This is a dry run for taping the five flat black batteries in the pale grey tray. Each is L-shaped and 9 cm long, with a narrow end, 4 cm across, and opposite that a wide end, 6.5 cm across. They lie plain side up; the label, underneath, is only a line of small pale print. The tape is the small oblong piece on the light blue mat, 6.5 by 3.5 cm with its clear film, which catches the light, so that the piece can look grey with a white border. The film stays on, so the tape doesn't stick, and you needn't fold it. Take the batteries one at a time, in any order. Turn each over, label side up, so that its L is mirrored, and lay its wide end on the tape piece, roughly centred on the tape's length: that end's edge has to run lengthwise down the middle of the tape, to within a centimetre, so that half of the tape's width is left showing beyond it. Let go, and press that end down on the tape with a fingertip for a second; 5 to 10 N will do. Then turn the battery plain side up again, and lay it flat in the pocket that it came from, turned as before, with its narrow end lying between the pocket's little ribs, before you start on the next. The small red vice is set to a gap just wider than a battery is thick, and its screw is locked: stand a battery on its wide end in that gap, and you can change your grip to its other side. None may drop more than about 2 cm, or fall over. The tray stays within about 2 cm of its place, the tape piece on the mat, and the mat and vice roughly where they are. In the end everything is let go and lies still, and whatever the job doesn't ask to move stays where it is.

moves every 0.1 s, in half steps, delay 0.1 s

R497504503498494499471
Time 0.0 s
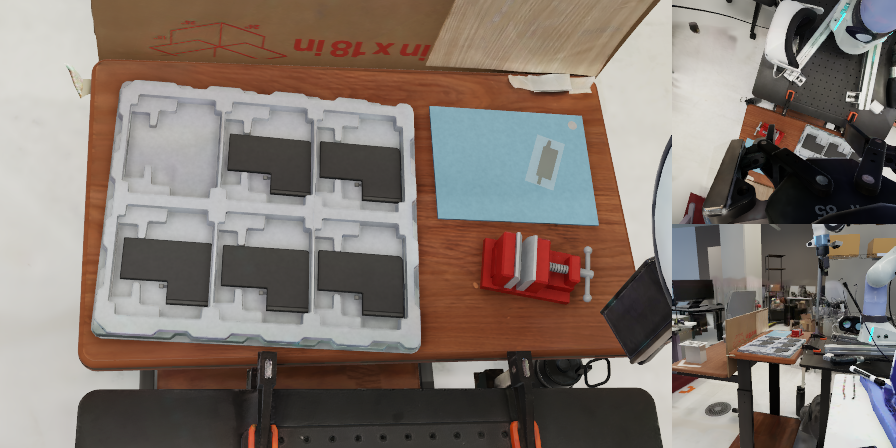C564 R576615289513598488407508463087e558544178

R492508507497488497471
R485522516493476492475
R474532526490468490484
R466548539488462486493
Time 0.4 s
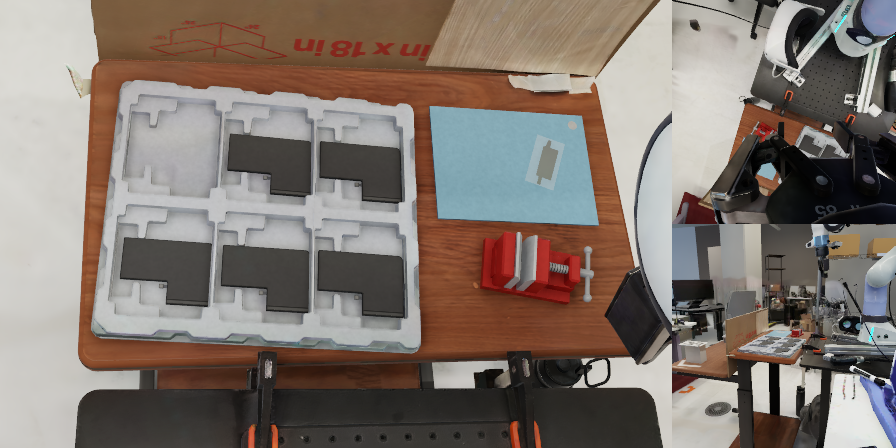C564 R575617290514598487409507458061e558543179

R460558553490458484500
R471548546493466487500
R468552549493470489500
R467554551493470489500
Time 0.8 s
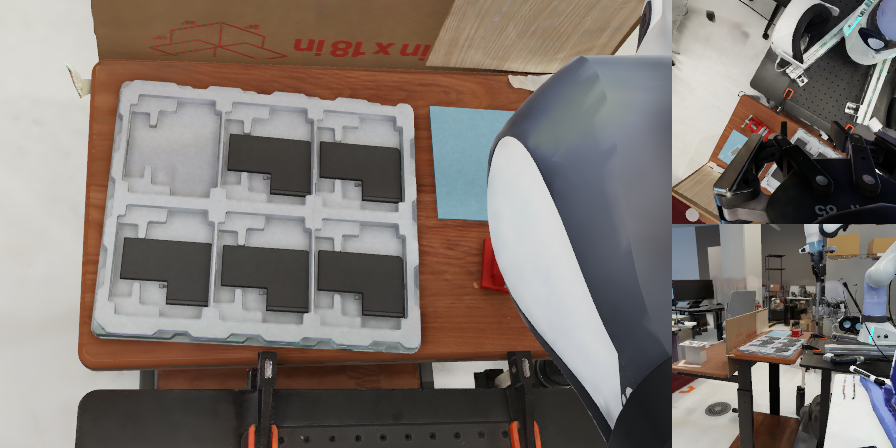C564 R568624294522596484418509443058e560540186

R465554554495470491500
R459560557494468488500
R455564559494468488500
R458560559493468489500
